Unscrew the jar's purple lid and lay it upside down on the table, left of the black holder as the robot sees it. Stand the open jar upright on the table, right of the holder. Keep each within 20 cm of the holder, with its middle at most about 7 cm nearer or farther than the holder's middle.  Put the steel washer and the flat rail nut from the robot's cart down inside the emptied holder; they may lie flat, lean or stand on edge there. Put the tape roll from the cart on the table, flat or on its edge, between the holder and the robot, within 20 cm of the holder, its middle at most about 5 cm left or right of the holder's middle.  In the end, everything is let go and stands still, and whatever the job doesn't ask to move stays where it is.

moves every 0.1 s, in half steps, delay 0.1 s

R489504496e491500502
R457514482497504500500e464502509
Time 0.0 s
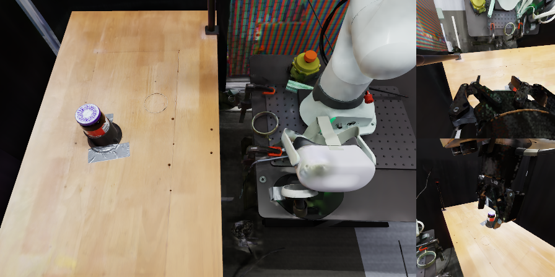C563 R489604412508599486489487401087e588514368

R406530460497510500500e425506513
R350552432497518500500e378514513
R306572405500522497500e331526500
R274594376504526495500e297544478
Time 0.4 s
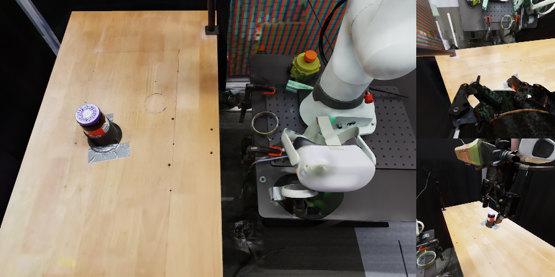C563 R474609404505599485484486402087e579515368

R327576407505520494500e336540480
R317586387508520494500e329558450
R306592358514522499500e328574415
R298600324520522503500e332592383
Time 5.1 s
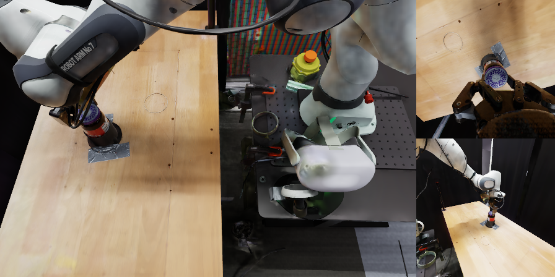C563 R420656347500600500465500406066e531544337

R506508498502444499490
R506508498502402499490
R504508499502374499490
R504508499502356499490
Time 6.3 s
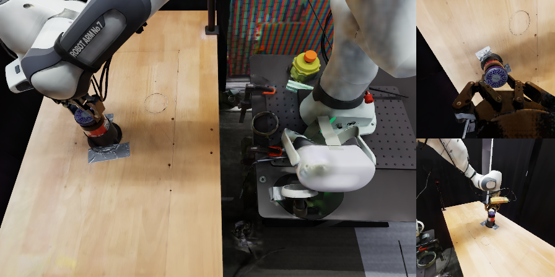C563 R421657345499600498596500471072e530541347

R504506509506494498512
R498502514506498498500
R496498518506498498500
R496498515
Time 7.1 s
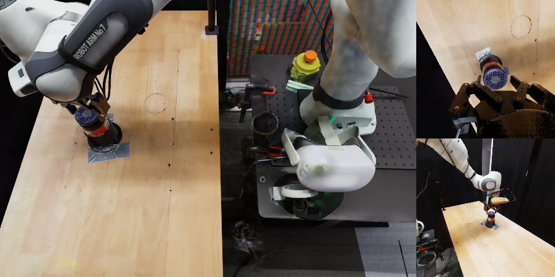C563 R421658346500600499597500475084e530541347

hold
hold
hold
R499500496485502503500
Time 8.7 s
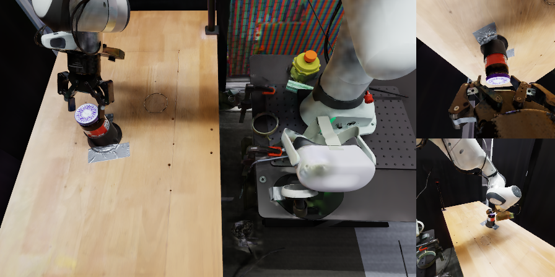C563 R419656345483572433597498474084e527543370

R506492488444502519500
R502494486444502519500
R498492487443502520500
R492492489443504520500
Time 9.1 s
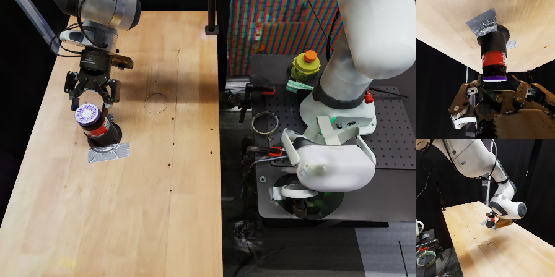C563 R421656343479550416597498475084e525548378

R488492491443504520500
R487492492446504518500
R486492495450504517500
R484492495461506514500
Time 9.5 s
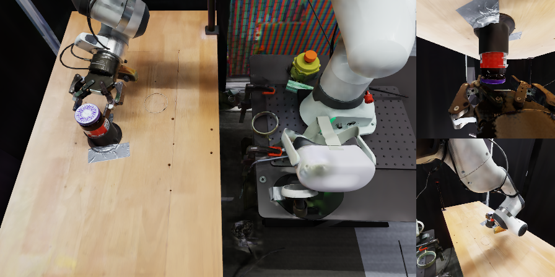C563 R422655343477524406597499476084e522556386

R484492495471506511500
R484490495482506509500
R485488493489504506500
R488488494494504505500
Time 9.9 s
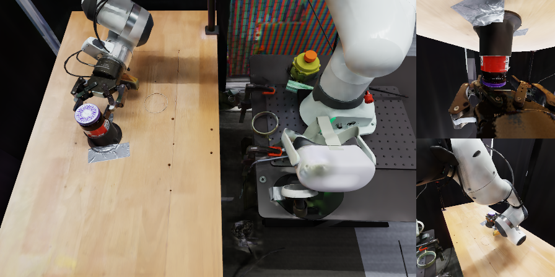C563 R421655343476513404597499476084e520562390

R491490494495504504500
R494492495494504502460
R496496498496504501460
R500498500498504501460
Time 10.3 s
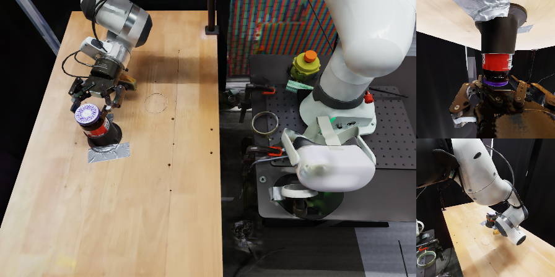C563 R420654342475511404597500475071e520563390

R501500502498502501460
R503502500500502500460
R503502500500502500460
R503502500502502499460
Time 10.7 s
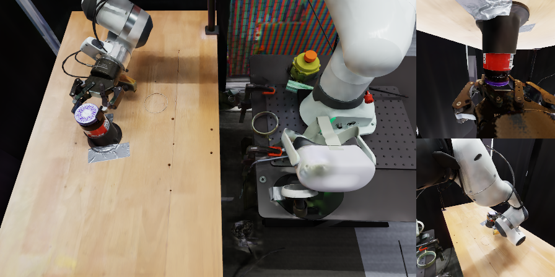C563 R420654342474510404597500474066e520563391

hold
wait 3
R503490500
R503480500
R503460500
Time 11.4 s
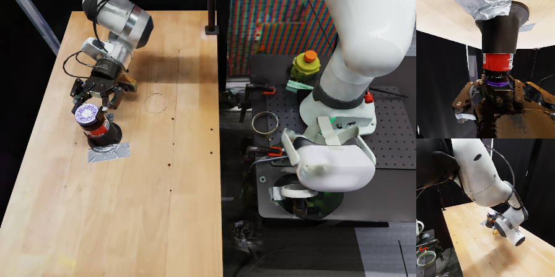C563 R420654342474510404596500473066e521562391

R502442499
R502450499
R503462500
R504476499
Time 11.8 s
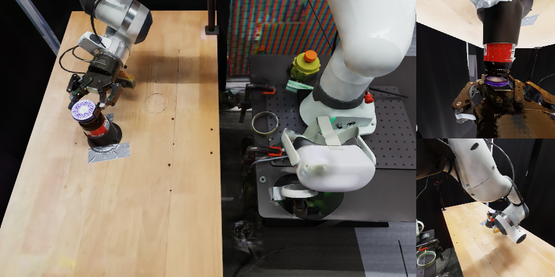C563 R419648342473510404596502473066e522559390

R504488499
R502492499
R500492500
R500490500
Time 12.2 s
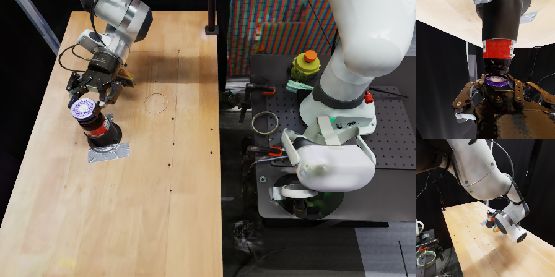C563 R420647342473510404596501473066e522558390

R500492500
R500494500
hold
hold
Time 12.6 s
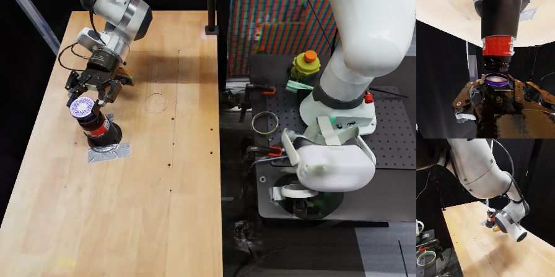C563 R420646342473511404596500473066e523557390

hold
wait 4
R499498496510498503490
R501496492518496504490
R504490485533494508490
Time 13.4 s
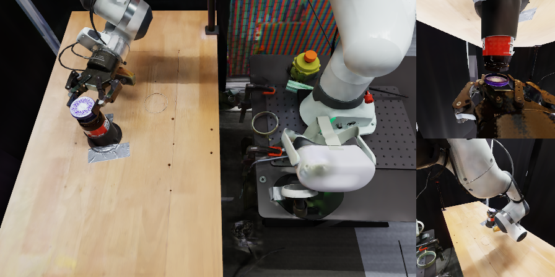C563 R419646343473512405596500472066e524555388

R512486479546490511490
R518482474554488512490
R522480476558486514490
R526482478559486516490
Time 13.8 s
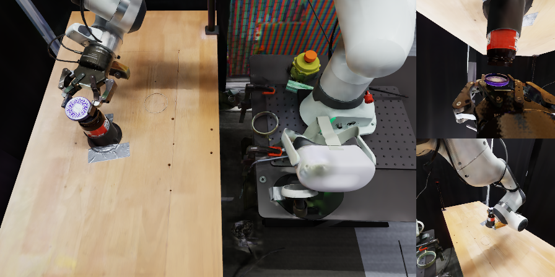C563 R418644339474531409597510476066e526548383

R526484481559486516490
R527488483558486514490
R525490484559486513490
R524494485559486513490
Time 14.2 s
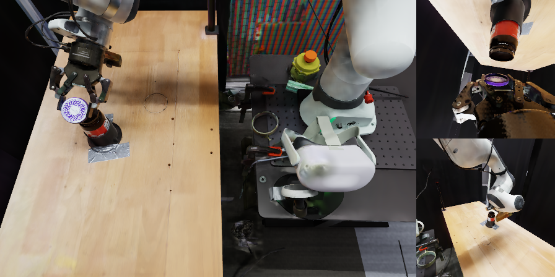C563 R419641336475554419596523486066e532538374

R523496483558488512490
R520498483557490510490
R517500483557490510490
R514502482556490511490
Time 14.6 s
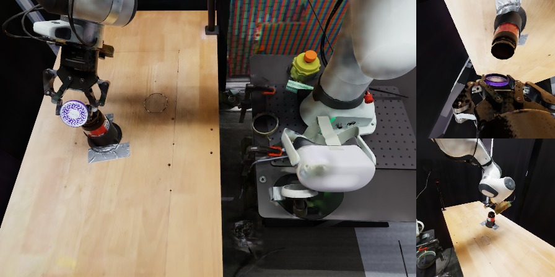C563 R421641333474573437595531498066e538532366

R513504481556490511490
R511508482554490510490
R510512480554490510490
R507516480554490510490
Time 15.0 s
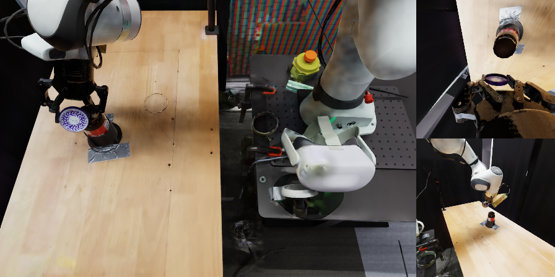C563 R421641329472586458593536511066e542529358

R503520478556490511490
R501522477556490511490
R498526474556490511490
R495530474554492512490
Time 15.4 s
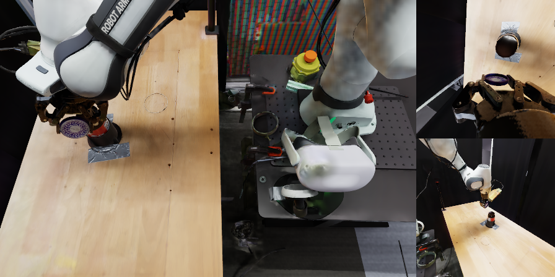C563 R422644325468593482590536526066e544528351

R490536473554492512490
R484544472554492512490
R480550473557492513490
R475552473558492514490
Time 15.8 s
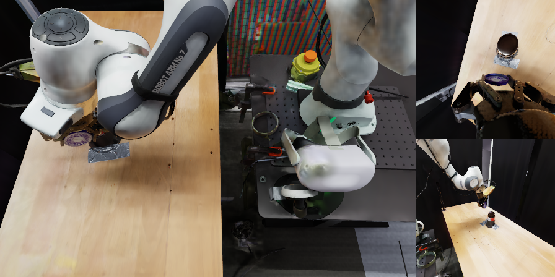C563 R424648321464593505587532538066e545530340

R468550474558490514490
R463548473559490516490
R459548475562490516490
R459550481562492516490
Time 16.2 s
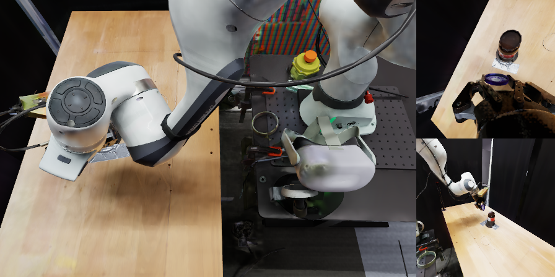C563 R424656317458587526583525549066e545537326

R459552481563492518490
R458558484565490517490
R458562486566490519490
R458568491566490519490
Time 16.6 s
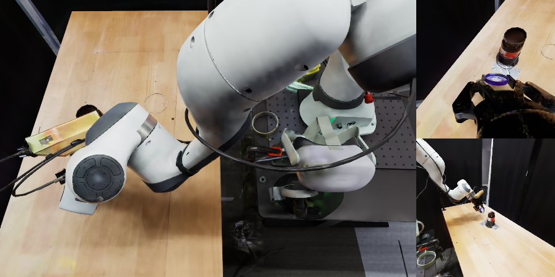C563 R423665315453576546580515558066e546549311

R460568492563490521490
R461550494550490518490
R462542493543490518490
R462532493539492516490
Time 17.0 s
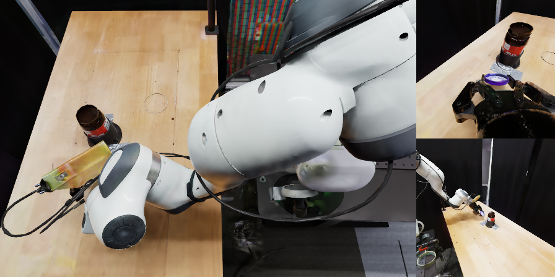C563 R423676315448561559578505563066e547563300

R465524493533492515490
R470522490527494513490
R472518489523494511490
R474514489517494510490
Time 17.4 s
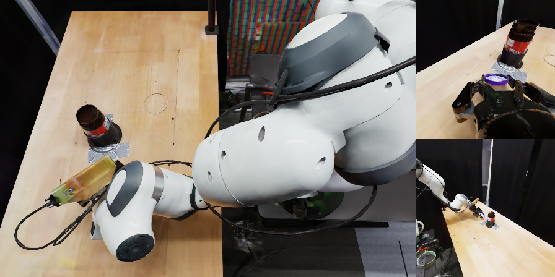C563 R421681316445553564577501564066e547572296

R476510488516496508490
R477510489513496508490
R479510488512496506490
R480512490510496507490
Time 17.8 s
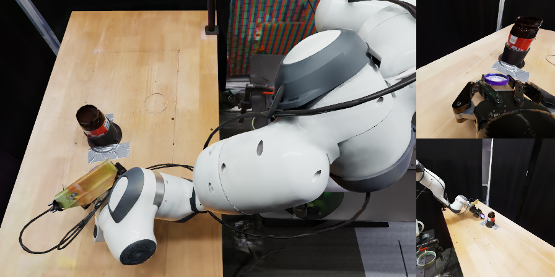C563 R421683316444551565576500565066e546575295

R481508491509496506490
R483506490509496506490
R484506492509496506490
R486506491509496506490
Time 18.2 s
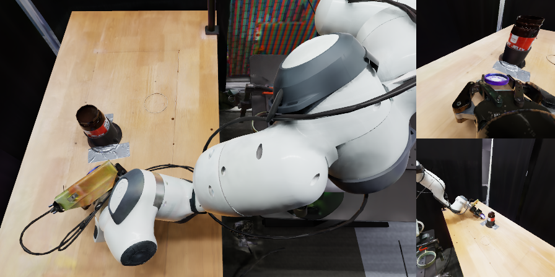C563 R420683316444551566576500565066e546577295

R486506491508496504522
R486506491508496504522
R486506491506498505522
R490504493505498504515
